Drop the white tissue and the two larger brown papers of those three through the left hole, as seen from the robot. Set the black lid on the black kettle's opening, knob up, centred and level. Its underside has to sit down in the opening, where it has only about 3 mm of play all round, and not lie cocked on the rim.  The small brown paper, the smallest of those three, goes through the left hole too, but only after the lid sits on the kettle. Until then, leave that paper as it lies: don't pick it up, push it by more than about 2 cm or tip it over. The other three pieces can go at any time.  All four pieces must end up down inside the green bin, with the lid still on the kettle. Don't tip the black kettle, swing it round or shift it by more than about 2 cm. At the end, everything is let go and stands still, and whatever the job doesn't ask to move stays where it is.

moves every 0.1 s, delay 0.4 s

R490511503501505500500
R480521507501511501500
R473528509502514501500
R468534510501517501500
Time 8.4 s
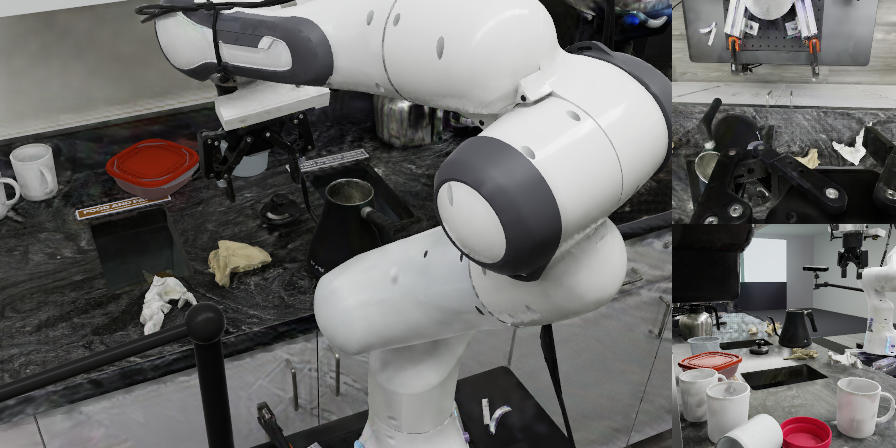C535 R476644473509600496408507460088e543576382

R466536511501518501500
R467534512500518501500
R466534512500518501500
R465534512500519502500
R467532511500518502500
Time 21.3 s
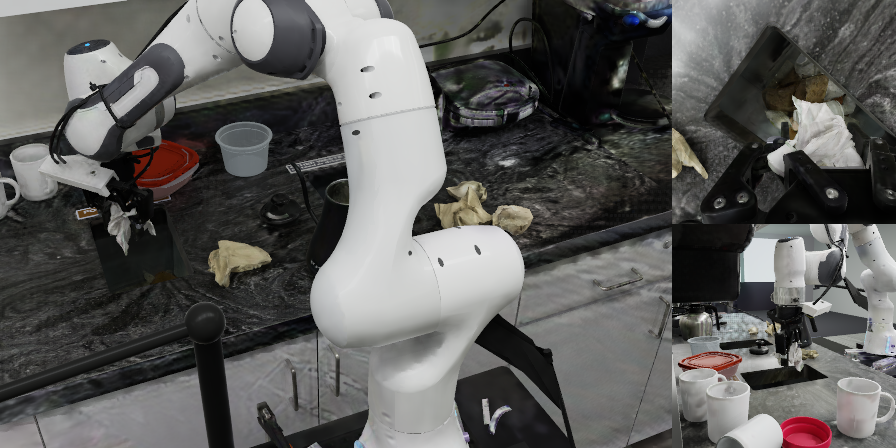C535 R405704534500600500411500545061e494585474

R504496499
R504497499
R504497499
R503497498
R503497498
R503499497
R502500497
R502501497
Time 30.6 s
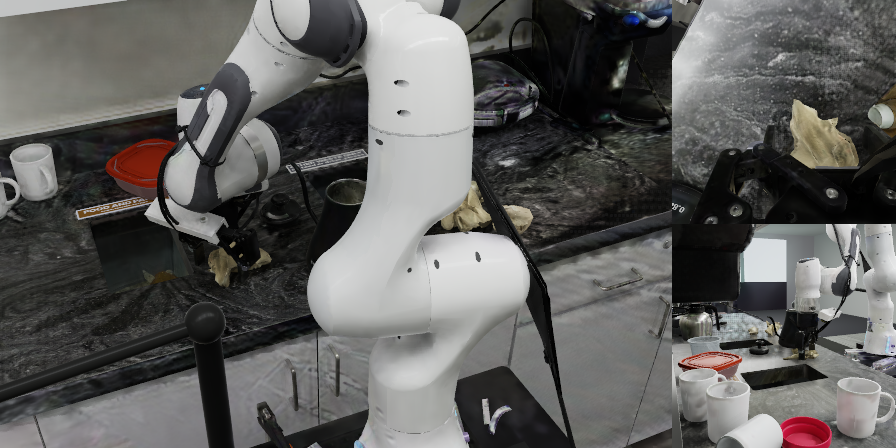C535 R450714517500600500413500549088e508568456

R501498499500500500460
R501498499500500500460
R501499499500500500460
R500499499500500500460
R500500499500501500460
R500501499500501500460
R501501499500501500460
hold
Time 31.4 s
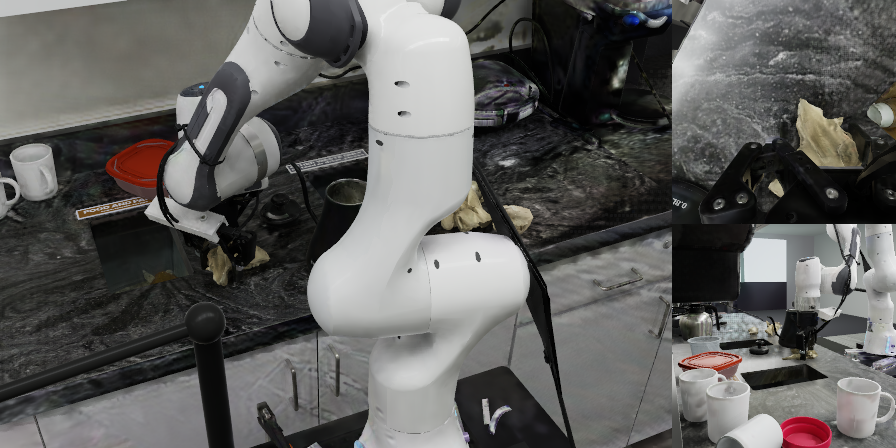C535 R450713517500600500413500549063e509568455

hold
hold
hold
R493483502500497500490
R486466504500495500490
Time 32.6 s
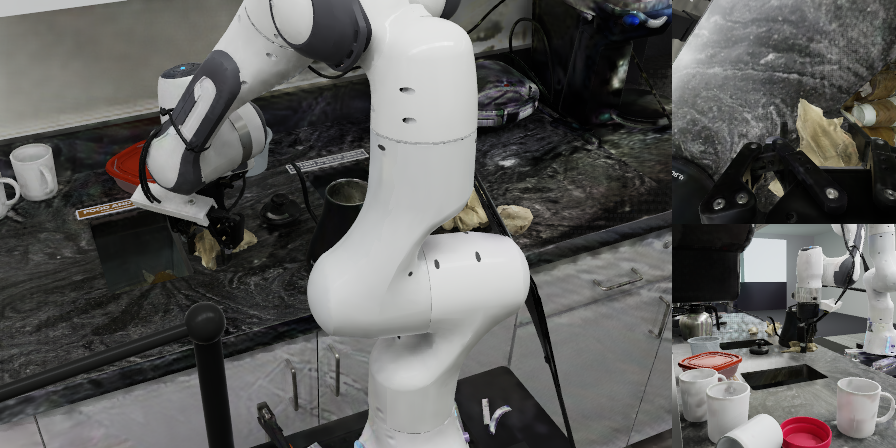C535 R444704518501600503409500540063e508567451

R452518519496478501490
R459517518496481501490
R457517518496481500490
R458517519496482500490
R459516518497482500490
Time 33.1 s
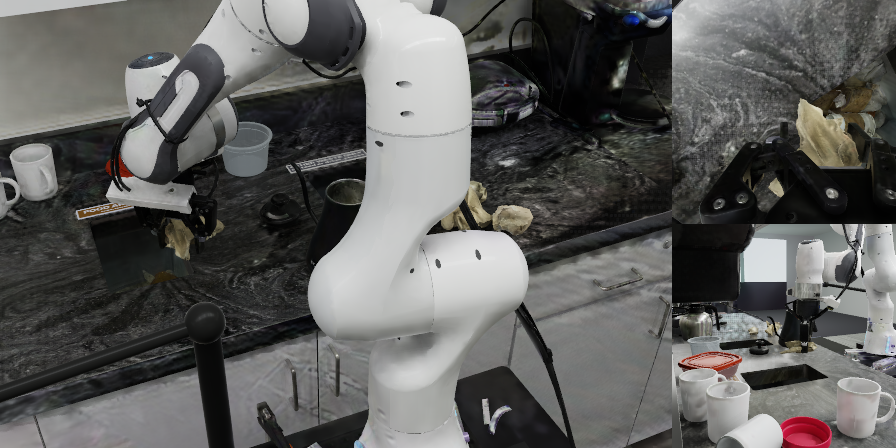C535 R432702520501600503402500521063e505569455

R468515516497486501490
R472516515497488500490
R476515514497489500490
R477515513497489500490
R478515513497490500490
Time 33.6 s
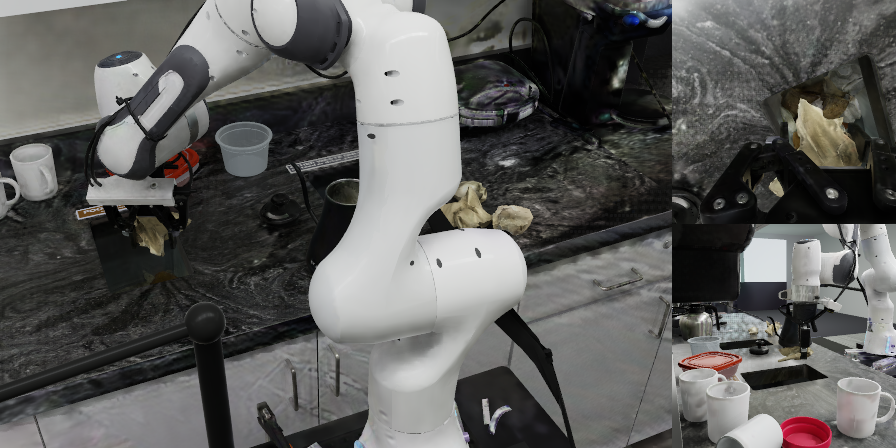C535 R420703524500600503400500501062e501574463

R481515512497491500490
R482515512498492500490
R483515511498492500490
R483515511498492500490
R485515510497493500490
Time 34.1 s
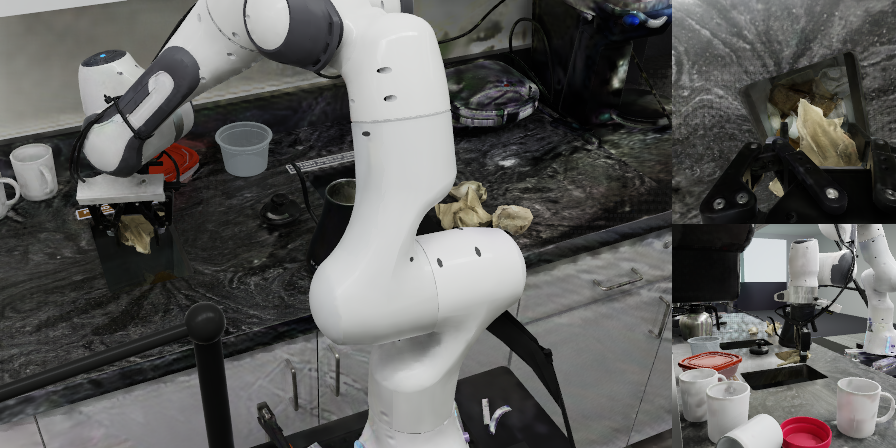C535 R413703526500600502400500491062e498577467

R488515510497494500490
R491515509497496500490
R493515509498496500490
R493514508498497500490
R494514508498497500490
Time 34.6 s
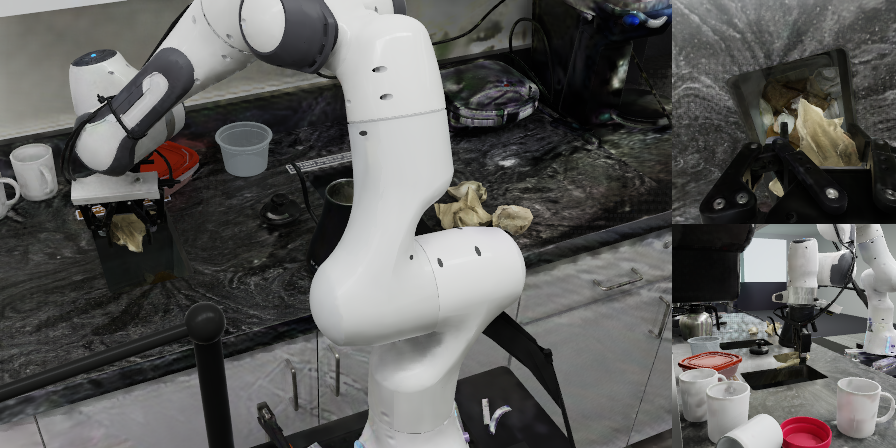C535 R410704526500600502401500485062e497579469

R494513507498498500490
R495512505
R497509502
R499504500
hold
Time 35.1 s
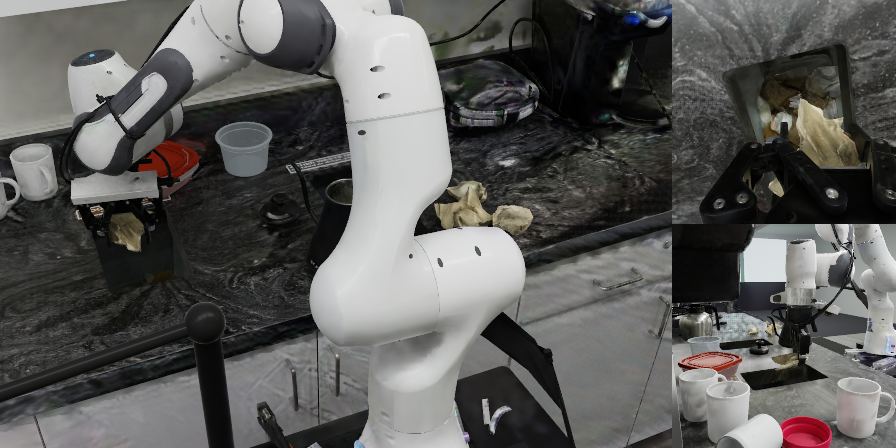C535 R409705528500600501402500482062e496581471

R501497499
R502496499
R502496498
R503497499
R503497499
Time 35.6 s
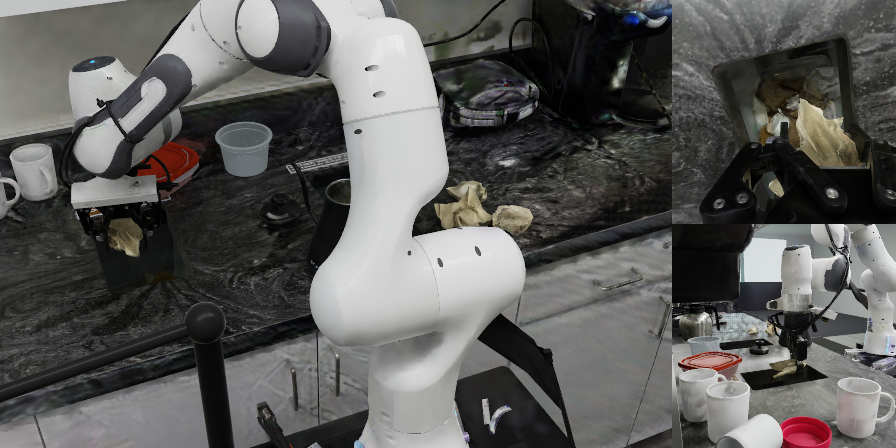C535 R407708529499600499402499482062e495584474

R504497499
R504497499
R504497499
R503498499
R503499499
R503500498
R503501498
R502501498
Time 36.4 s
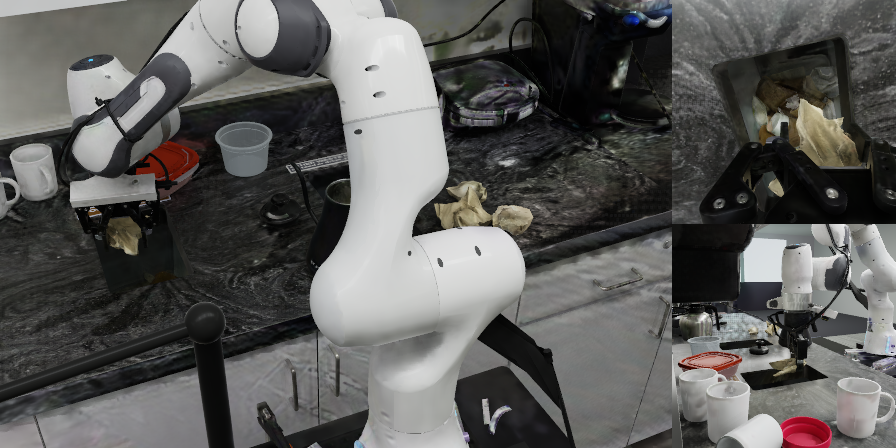C535 R407707529500600500402500481062e495584474

hold
hold
hold
R498500501
R498500501500500501526
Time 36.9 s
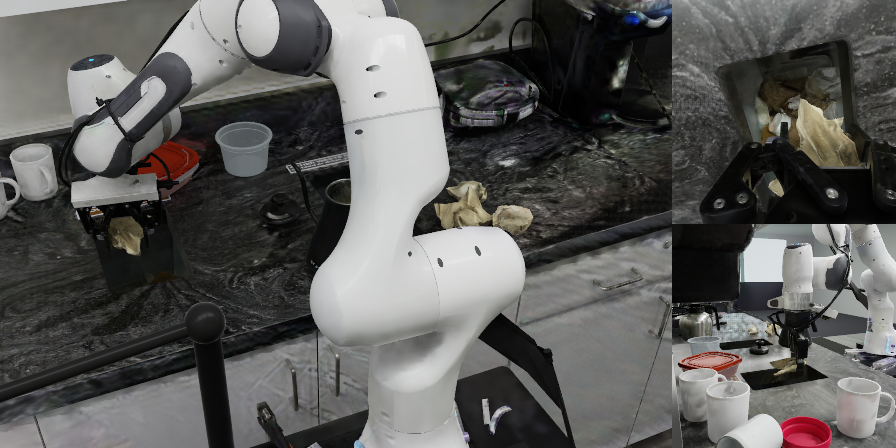C535 R408707529500600500402500481062e495583473

R498499501500500501526
R498498500500500501526
R498497500500500501519
R512495507498496499505
R526493513496492498500
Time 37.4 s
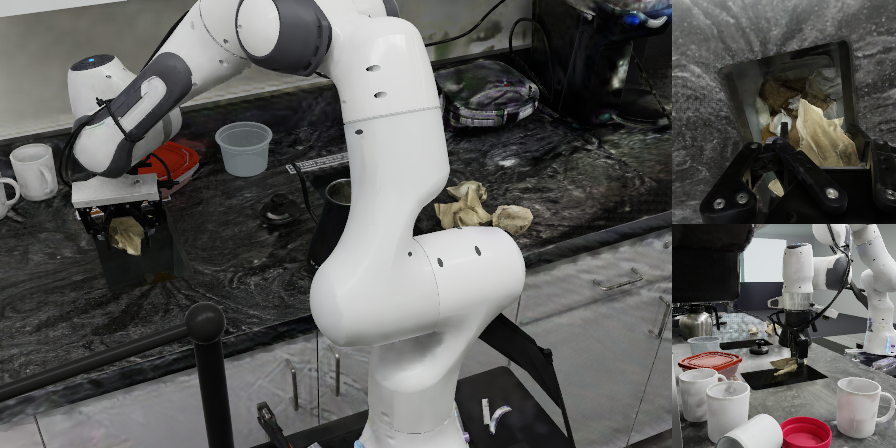C535 R408707529500600500402500481066e495583473

R538492518495488497500
R534493515494490498500
R535493513493490499500
R535492510492489499500
R538491510491487498500
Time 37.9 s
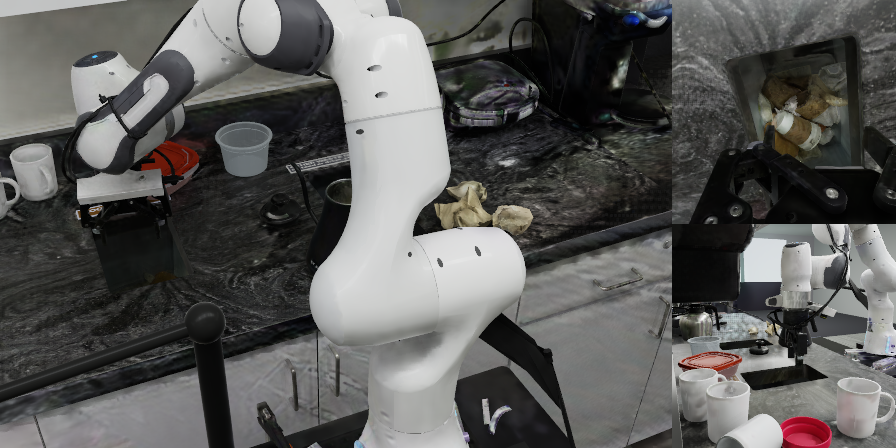C535 R411706531501600500403501477088e496582473

R530492506492489499500
R530491507492489499500
R530491508492488500500
R534490510491487500500
R526491508492490500500
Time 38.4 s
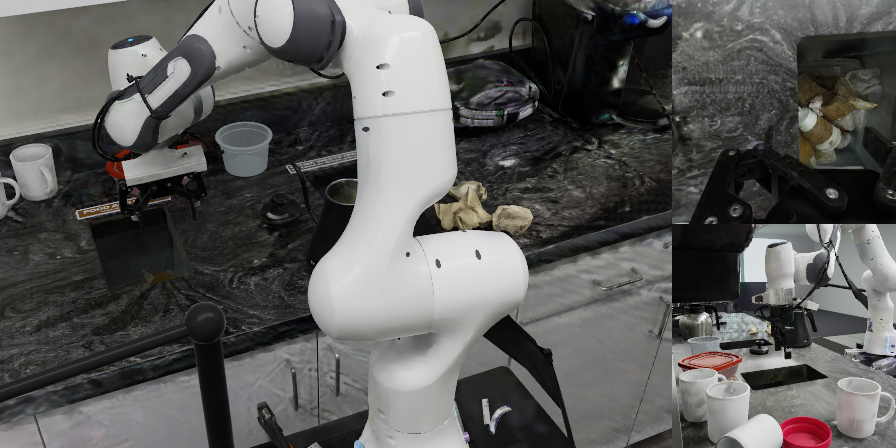C535 R426704540505600496406504465088e502581474

R528492510492490501500
R528492512492490501500
R532492515492489501500
R524492513493492501500
R526493514493492502500
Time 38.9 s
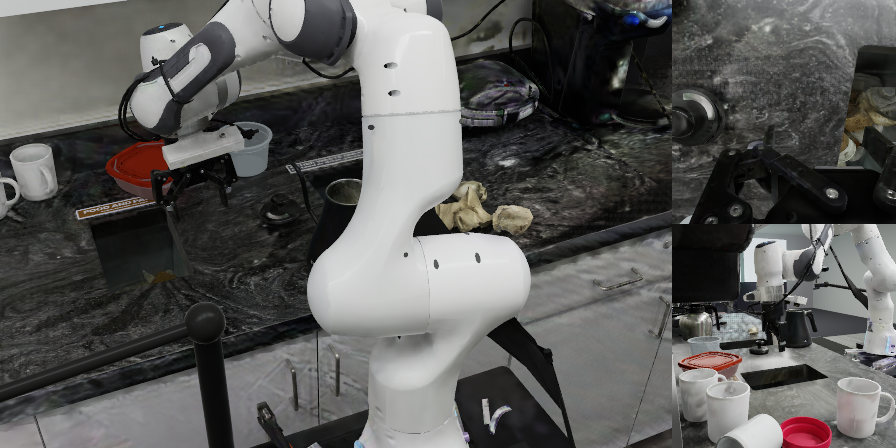C535 R440702545509599492412505453088e507580474

R528494516494493501500
R531495517494492501500
R526495515495494501500
R523496514495494502500
R519496512496495502500
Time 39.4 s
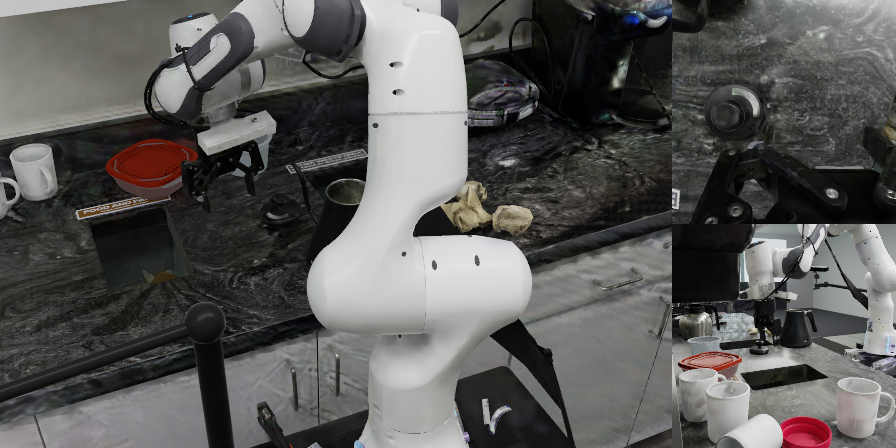C535 R452701551512599489417504444088e511580475

R516497511496495502500
R514497510496496501500
R511497508496496501500
R509498507496497501500
R507498506496497501500
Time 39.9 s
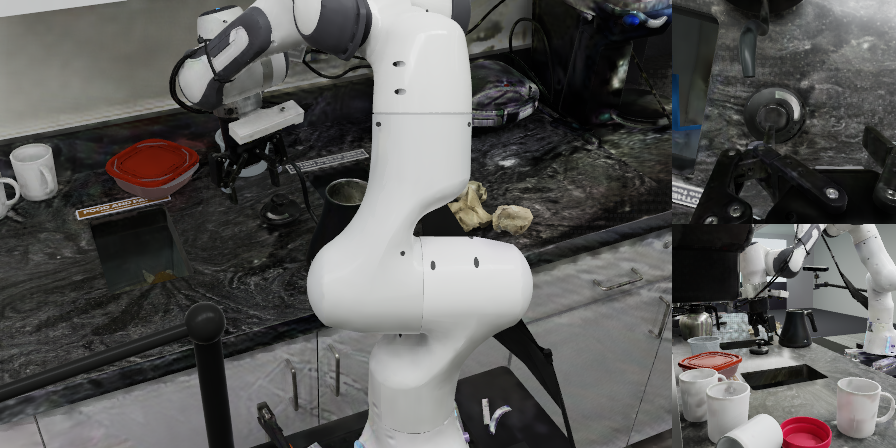C535 R463700557513598488421503439088e514580476

R507499506496497501500
R506499507497497501500
R506500507497497502500
R504500506497497502500
R502500505497497501500
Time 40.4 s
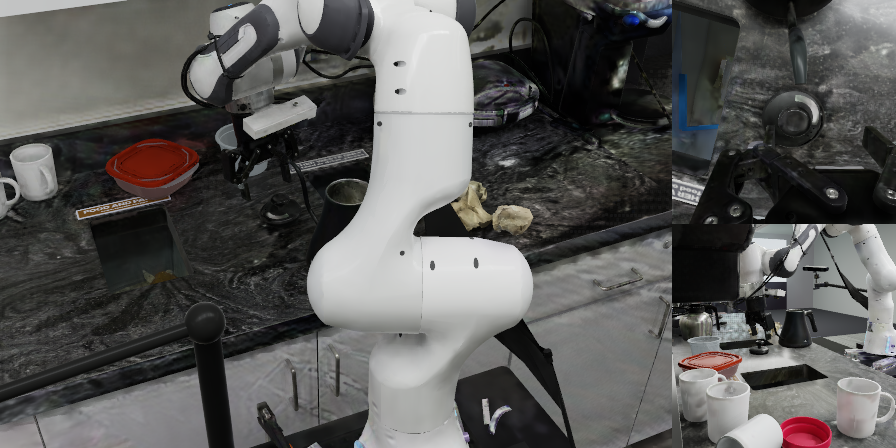C535 R468699559514598487422503437088e515580476

R500500504497498501500
R498500503497498501500
R498500503497498501500
R498500503497498501500
R498501503497498501500
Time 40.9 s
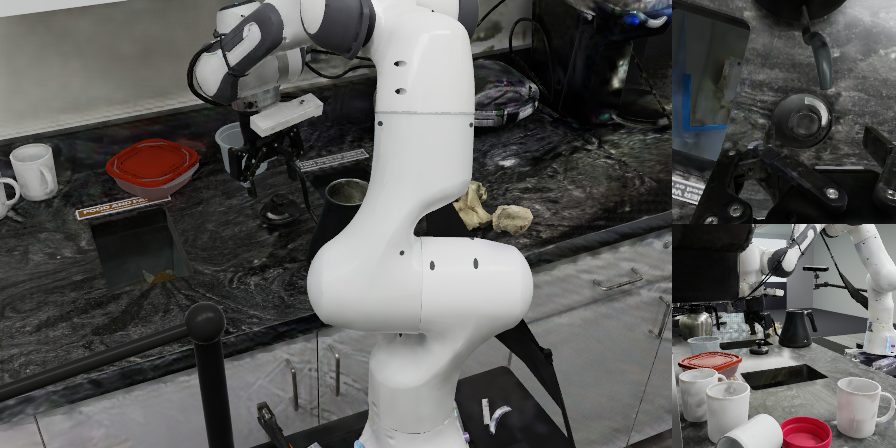C535 R471699561514598487423502437088e516580477

R497503503498499502500
R496505502
R495505501
R496504500
R497502499
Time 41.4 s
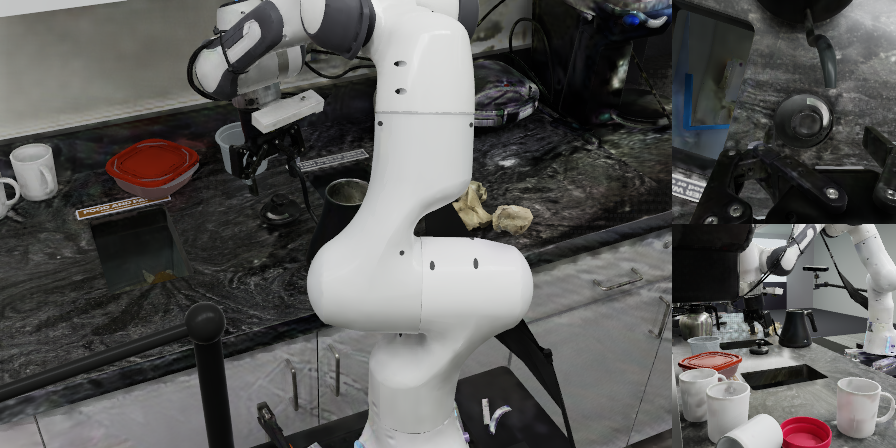C535 R471698561514598486424502435088e516580477

R497499499
R498498499
R499498499
hold
hold
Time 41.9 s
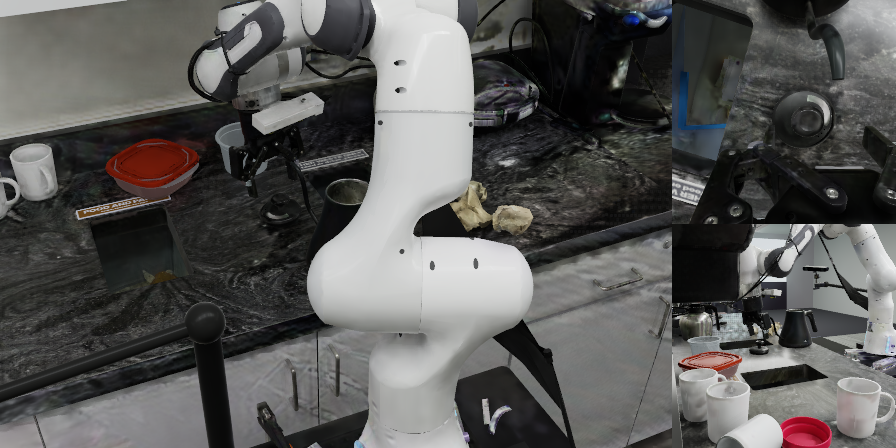C535 R471700562513598485424500435088e516581478

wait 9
R504505499
R506510499
R507513499
R507515500
R506515501
R505515503
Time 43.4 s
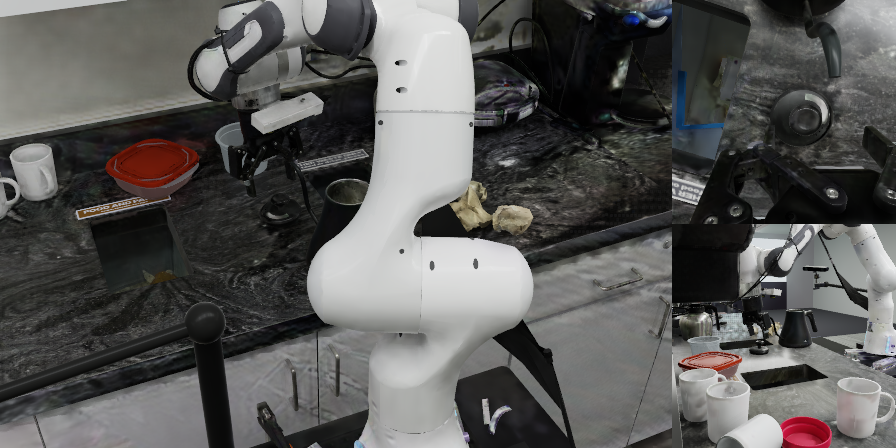C535 R470700561512598484424499435088e516581479

R505515503
R505516504
R504515505
R503513505
R502511506
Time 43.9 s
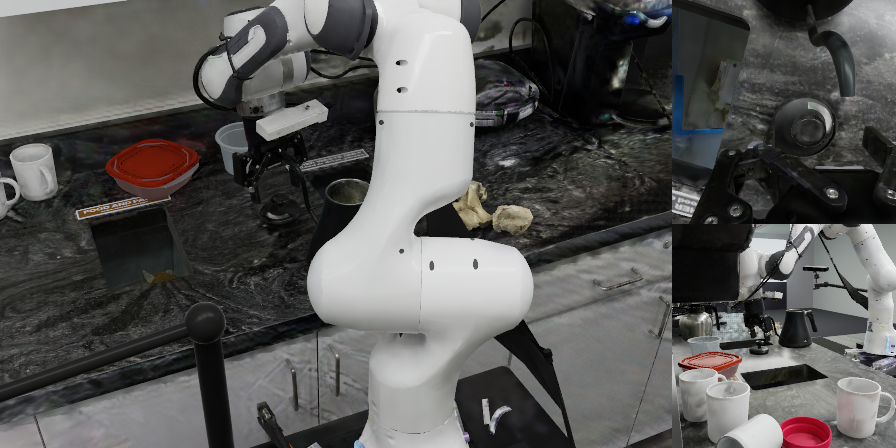C535 R472703560512598484423499436088e517581479

R502509506
R502508506
R502508506
R502507505
R501506504
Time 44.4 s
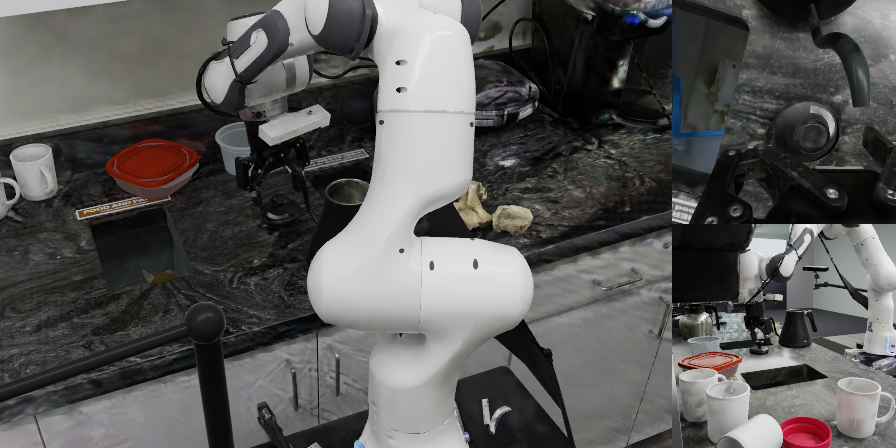C535 R473705560512598484423498436088e517582479

R501503503
R500501503
R499499502
R499498502
R499498502
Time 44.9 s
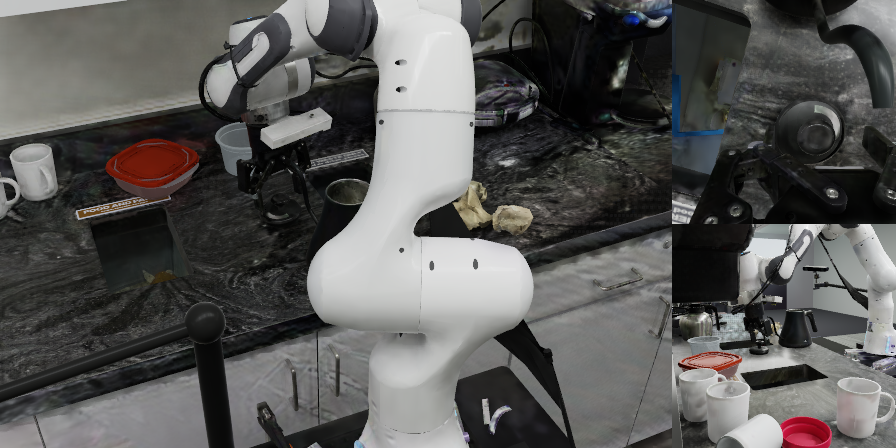C535 R473707561511598484423498436088e517583480

R500498502
R500498501
hold
hold
hold
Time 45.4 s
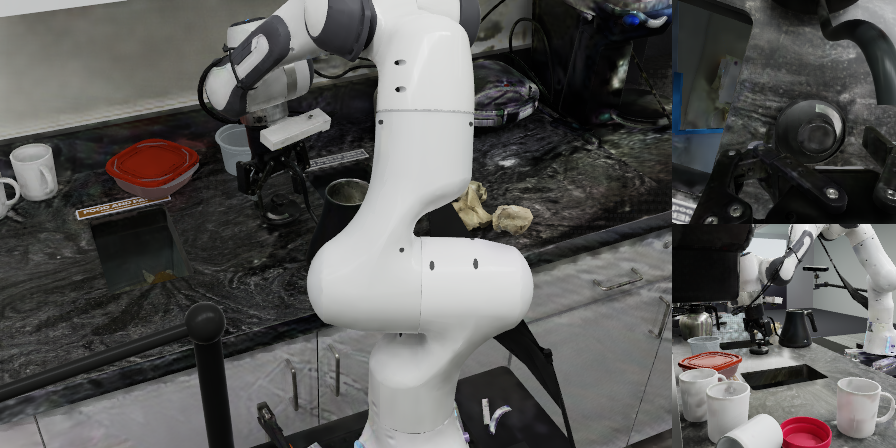C535 R473707561512598485424499435088e517583480

hold
R501499499499501499460
R501499499499500499460
R501499499499500499460
R501499499499500500460
R500500500500500500460
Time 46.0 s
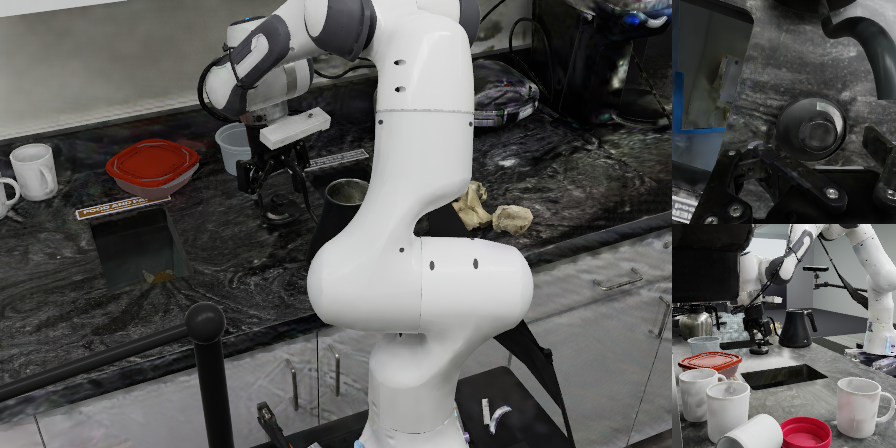C535 R473707561512598485424500435088e517583480

R500500500500500500460
R500501499500500500462
R500501499500500500462
R500501499500500500462
hold
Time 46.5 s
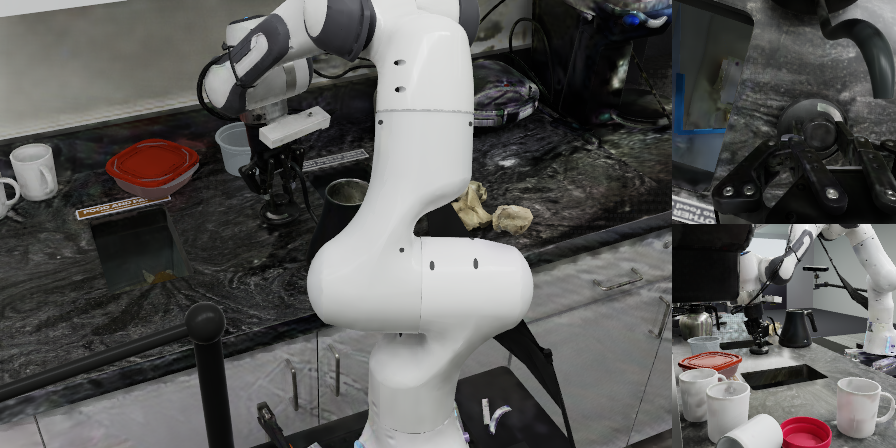C535 R473706561513598485424500435038e517583480

hold
R482489491
R464477482
R455476472501500501490
R453477466502500502490
R458480462502500503490
R475485467501501503490
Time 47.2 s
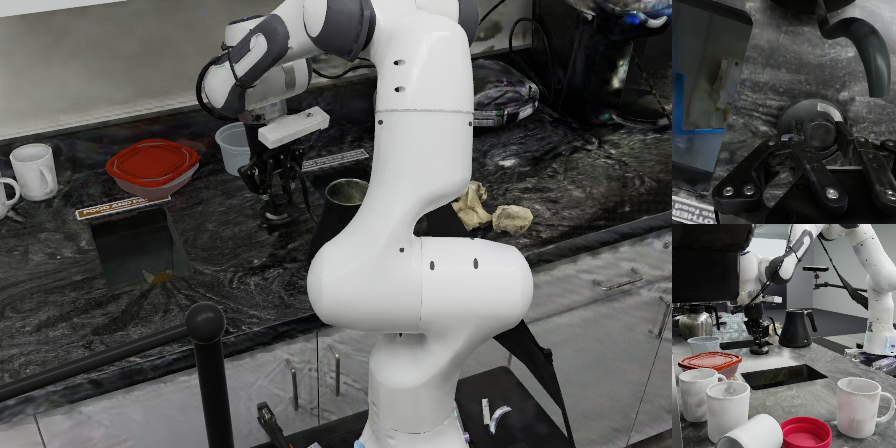C535 R472706561513598485424500435038e516583480

R490487461502502504490
R500487456503502506490
R506486448504502506490
R508486456504502505490
R517480457504501504490
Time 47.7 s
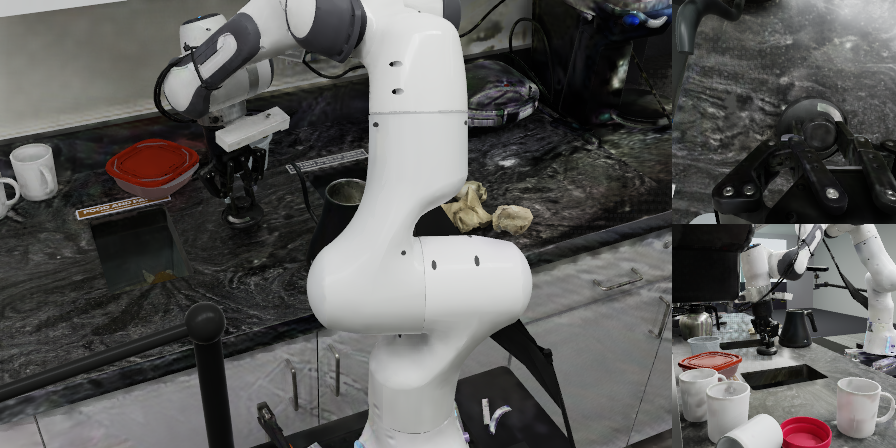C535 R456702552514598487425501434038e511580476

R524475459504501504490
R529472458504501505490
R526476467504500504490
R529460472503500502490
R530446477501500501490
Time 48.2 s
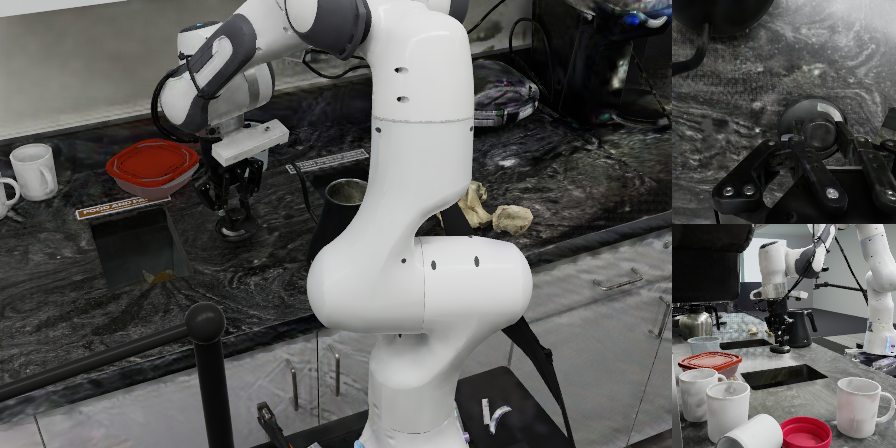C535 R456700539510599489424500435038e512573465

R531430482499500500490
R533420485498500499490
R535418488498499499490
R535419490498499500490
R539441493498499501490
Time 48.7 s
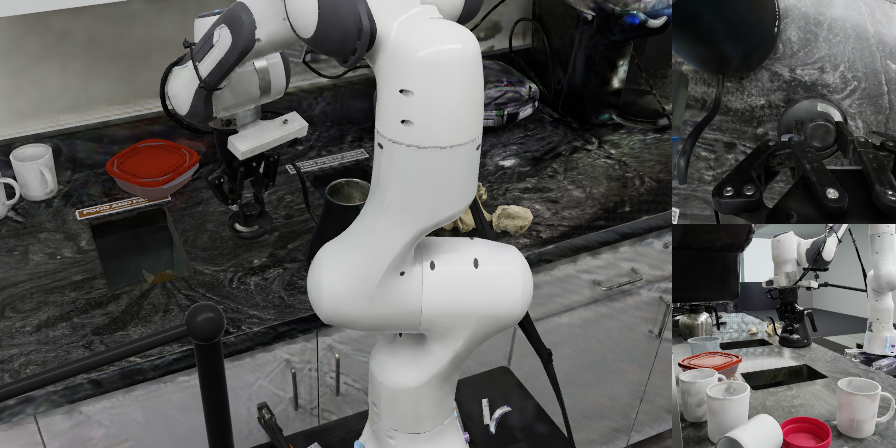C535 R464689530509599490424500436038e513565448

R542462494498500502490
R542481495497500503490
R532491495497499504490
R528498495498499504490
R524501493499499503490
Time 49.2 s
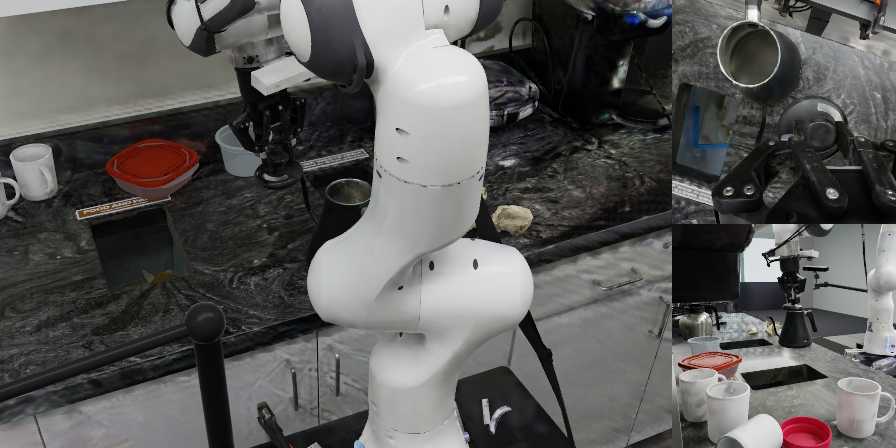C535 R478663528515598488424504436038e513562431

R522502492500499503490
R521501492500498503490
R519500493501498503490
R517498494502498502490
R514498495502498502490
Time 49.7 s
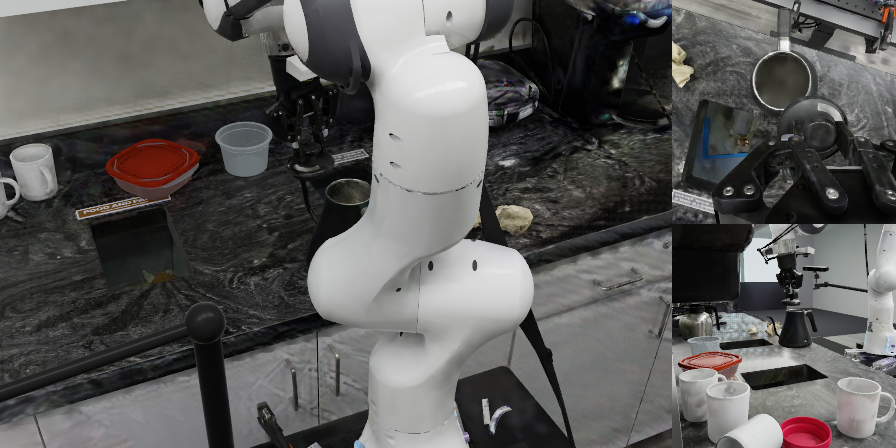C535 R490661529515598484423501436038e515561429

R513498495503498502490
R513498496503498502490
R514498496503498502490
R513498497503498502490
R510497497503498502490
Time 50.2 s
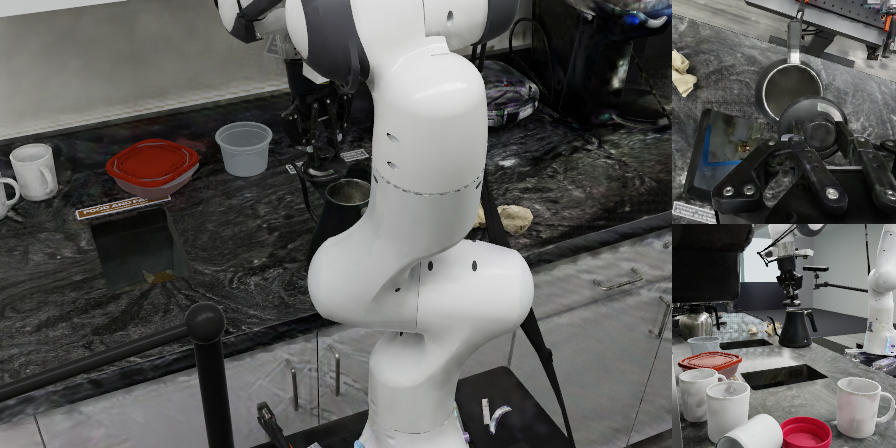C535 R495662528514597482423499437038e515561429

R507497497503498502490
R505497497503498501490
R505497497503497501490
R505497497503497501490
R504497497503498501490
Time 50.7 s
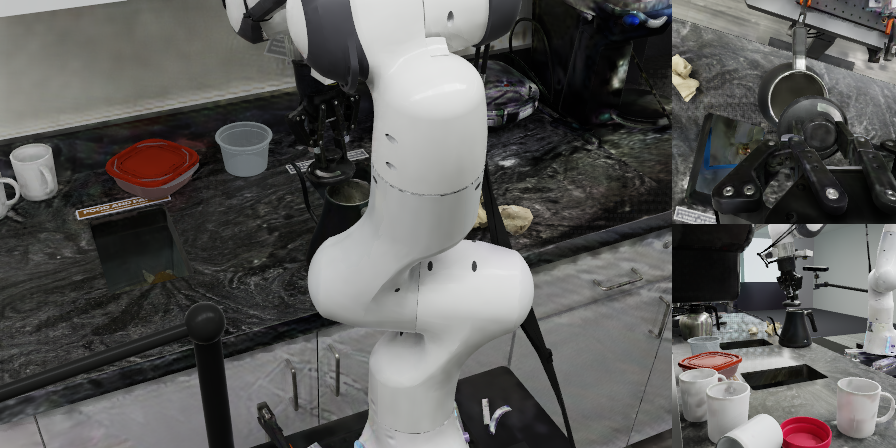C535 R498663528514597481422499437038e515561429

R503497497
R500498497
R498500498
R496501500
R495502501
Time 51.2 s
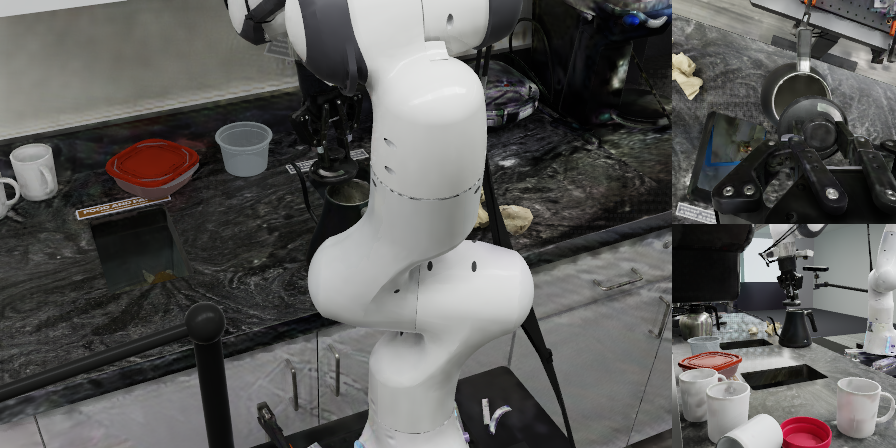C535 R500662528514598484424500435038e515561427

R495502501
R496501502
R498501502
R498501502
R499501502
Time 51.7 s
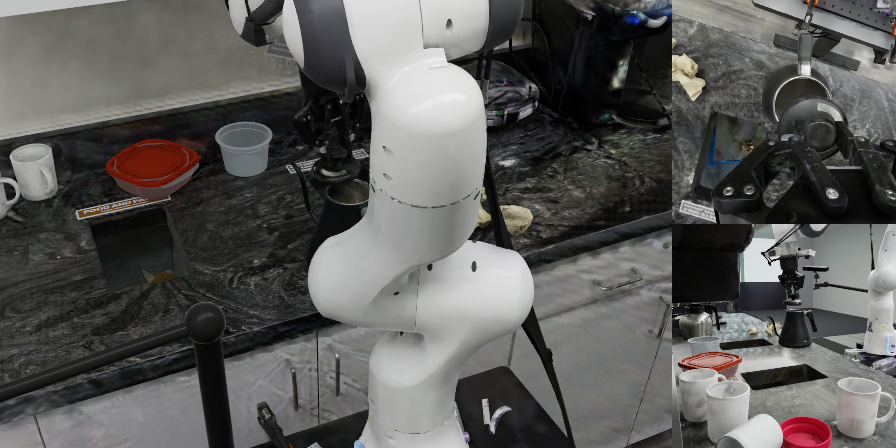C535 R500661527514598485424501435038e515561424

R499501502
R499501502
R499501502
R499501502
R499501502
R499501502
R499500502
R499499502
R499499502
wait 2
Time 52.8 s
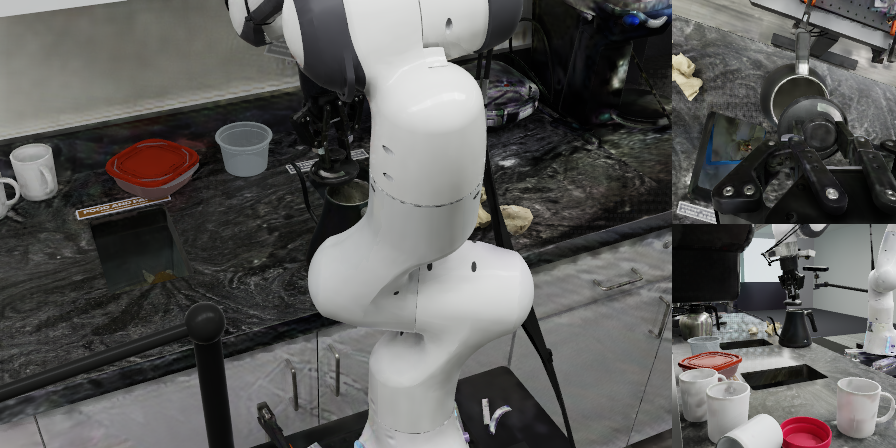C535 R500662527513598484424500435038e515561424

hold
hold
hold
R508501495
R515503491
